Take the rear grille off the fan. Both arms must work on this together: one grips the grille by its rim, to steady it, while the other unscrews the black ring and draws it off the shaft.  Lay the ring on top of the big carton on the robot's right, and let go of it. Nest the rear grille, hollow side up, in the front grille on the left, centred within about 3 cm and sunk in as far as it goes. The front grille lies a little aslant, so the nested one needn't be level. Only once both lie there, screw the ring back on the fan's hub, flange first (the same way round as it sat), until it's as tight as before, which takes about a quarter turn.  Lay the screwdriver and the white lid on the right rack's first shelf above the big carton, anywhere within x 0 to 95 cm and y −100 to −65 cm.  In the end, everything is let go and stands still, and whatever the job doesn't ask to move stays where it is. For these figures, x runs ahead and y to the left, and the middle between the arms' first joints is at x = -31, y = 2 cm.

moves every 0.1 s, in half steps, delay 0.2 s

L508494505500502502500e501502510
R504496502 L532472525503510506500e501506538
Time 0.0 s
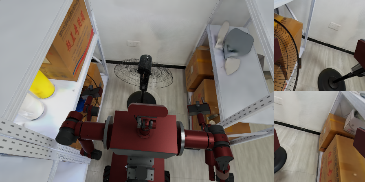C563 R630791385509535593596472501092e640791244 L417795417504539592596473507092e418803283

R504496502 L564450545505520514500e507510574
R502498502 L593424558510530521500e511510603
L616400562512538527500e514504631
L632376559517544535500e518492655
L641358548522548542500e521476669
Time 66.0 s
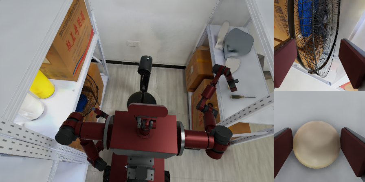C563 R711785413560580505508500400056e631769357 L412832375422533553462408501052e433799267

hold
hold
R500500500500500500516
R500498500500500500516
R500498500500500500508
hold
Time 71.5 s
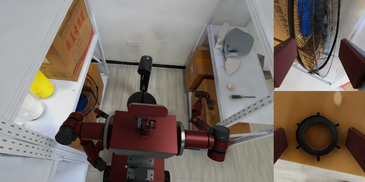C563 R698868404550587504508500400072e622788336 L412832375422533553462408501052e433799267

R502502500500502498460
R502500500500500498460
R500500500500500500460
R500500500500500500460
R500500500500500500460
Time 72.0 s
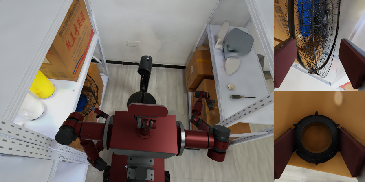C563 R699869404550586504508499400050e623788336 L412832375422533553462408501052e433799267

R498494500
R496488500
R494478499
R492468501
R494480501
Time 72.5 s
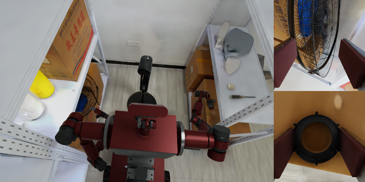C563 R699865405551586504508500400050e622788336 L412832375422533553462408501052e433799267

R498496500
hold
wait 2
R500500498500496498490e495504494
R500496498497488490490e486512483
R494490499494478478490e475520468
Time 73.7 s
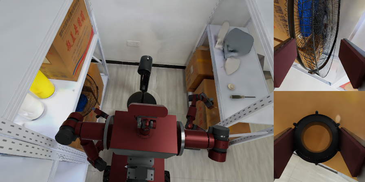C563 R692856407571567519540483410050e609796320 L412832375422533553462408501052e433799267

R339442538488426451490e424522388
R298436536488422451490e421512382
R263430527490422455490e421500380
R244424509492424457490e423490380
R232418492496428458490e426480384
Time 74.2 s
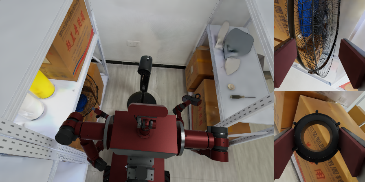C563 R645839417566538564573447457050e590800293 L412832375422533553462408501052e433799267

R233412475499432462490e430470390
R248406460501438464490e435464397
R271404450503446470490e442458407
R301410447504452474490e449458420
R333414451506462479490e456458436
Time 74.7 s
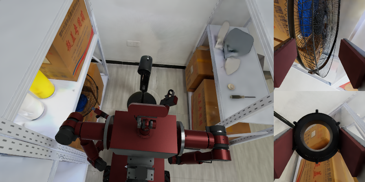C563 R576815411526521594561421500050e573793266 L412832375422533553462408501052e433799267

R372428455506472481490e465464449
R409446466505478486490e475472464
R452468480501488492490e486484479
R483488493e493494493
R498498498
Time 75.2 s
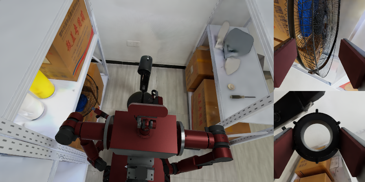C563 R545798401504515599547412511050e564785253 L412832375422533553462408501052e433799267

hold
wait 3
R492488505504496496490e502504504
R472462519511486483490e510512517
R447436533519474468490e515522533
R427426539524466456490e520528546
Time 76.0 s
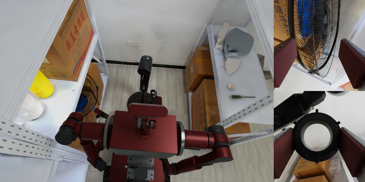C563 R543796402502512599544411510050e564786253 L412832375422533553462408501052e433799267

R419430539523464444490e521530556
R425448533521466440490e523528560
R436466530519472440490e525526560
R456484526513478445490e525524556
R476496522510486453490e520516544
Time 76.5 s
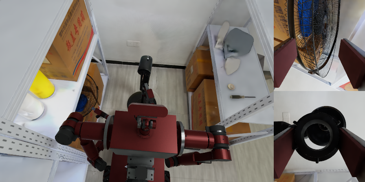C563 R521779411470499595491400496050e570792266 L412832375422533553462408501052e433799267

R491500513506494471490e512508527
R498500504501498490490e505504510
hold
hold
hold
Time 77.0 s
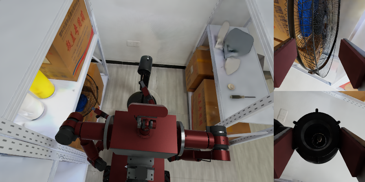C563 R518779414464503593469405491050e573796275 L412832375422533553462408501052e433799267

hold
R503498512
R506496524
R506494526
R504494520
R504496518
R504496520
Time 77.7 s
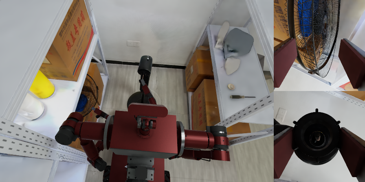C563 R519777419464502593469406490050e573796279 L412832375422533553462408501052e433799267

R502498520
R501498516
R501496514
R501498514e510504519
R501498512e510504517
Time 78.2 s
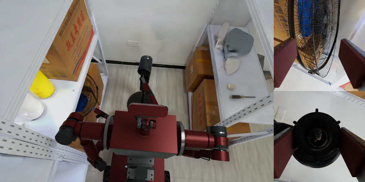C563 R520776424464502593469406490050e574796283 L412832375422533553462408501052e433799267

R503498512
R503498510
R501498508
R501500508
R501500508
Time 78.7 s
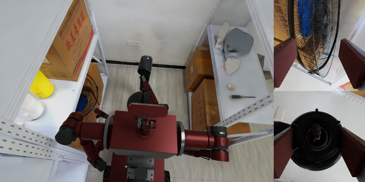C563 R521776427464502593469405490050e575797287 L412832375422533553462408501052e433799267

R501498506
R501498506
R501500506
R501500506
R501498506
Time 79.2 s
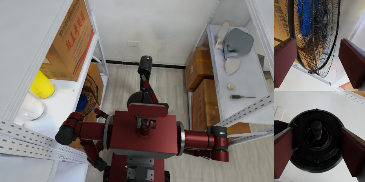C563 R521776428464502593469405490050e575797289 L412832375422533553462408501052e433799267

R501498506
R501498506
R501500506
R501500506
R503498506
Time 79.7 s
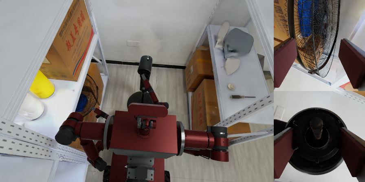C563 R521776430464502593469406490050e575797290 L412832375422533553462408501052e433799267

R502498504
hold
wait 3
R498500502
R498500504
R498500504
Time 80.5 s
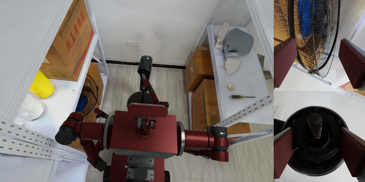C563 R521775431464502593469406490050e575797292 L412832375422533553462408501052e433799267

R499500506
R501498506
R501498506
R501500506
R501500506
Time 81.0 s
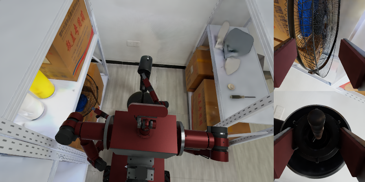C563 R521775432464502593469406490050e575797293 L412832375422533553462408501052e433799267

R501498506
R501500506
R501500506
R501498506
R499500506
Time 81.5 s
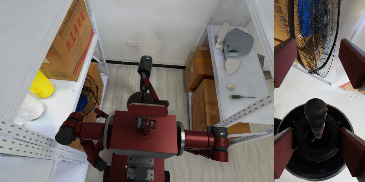C563 R521775434464502593469406490050e575796294 L412832375422533553462408501052e433799267

R501500506
R500500500
R500500500
R500500500
hold
R500500500501498516490
R500500502505496532490
R502502502505494536490
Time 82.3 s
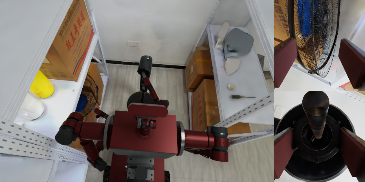C563 R521775434463500593474404490050e578797296 L412832375422533553462408501052e433799267

R502502502505494536490
R504502502505496536490
R502502500505496536490
R500502502505494536490
R500502502505494536490
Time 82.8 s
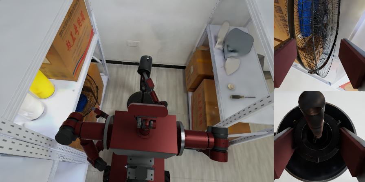C563 R521775435462482591508402484050e593801303 L412832375422533553462408501052e433799267

R504502504505494538490
R502500502503494538490
R500498500503494538490
R500500500504494540490
R498498500504492540490
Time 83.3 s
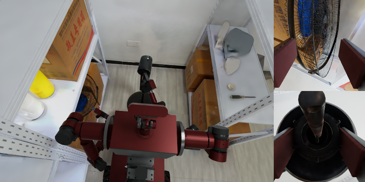C563 R521775435466466587540410480050e600800313 L412832375422533553462408501052e433799267

R498500502504492540490
R500500502504492542490
R500498500504494540490
R498498500503494534490
R496498500502494528490
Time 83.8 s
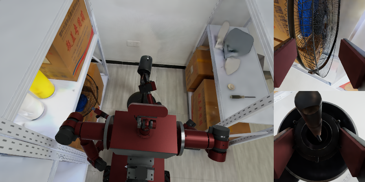C563 R521775435476452584569430480050e596798319 L412832375422533553462408501052e433799267

R498498500502496524490
R500500502502496520490
R498498500502496518490
R498498500501496516490
R500500500501496516490
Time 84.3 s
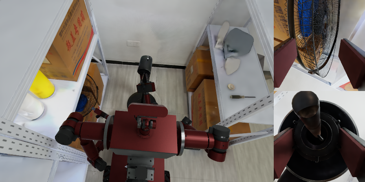C563 R521776435484446582582446480050e589795323 L412832375422533553462408501052e433799267

R500500500501496516490
R498498500501496516490
R500498500502496518490
R500500500500500500490
R500500500500500500490
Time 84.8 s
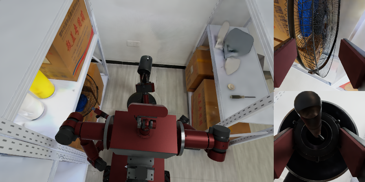C563 R521776435489442581586454479051e585793324 L412832375422533553462408501052e433799267

hold
hold
hold
hold
R500500500500500502522
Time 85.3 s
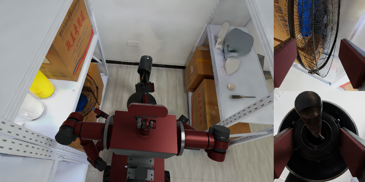C563 R521776435489442581587455480051e584792324 L412832375422533553462408501052e433799267

R500500500500500502522
R500500500500500498513
hold
hold
hold
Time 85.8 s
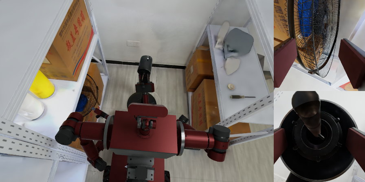C563 R521776435489442581588456481072e584793322 L412832375422533553462408501052e433799267

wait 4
R496506474e502510480
R486518413e510530435
R482522369e515540402
R488518391500502500500e513530415
R496508454e505512463
R499504492
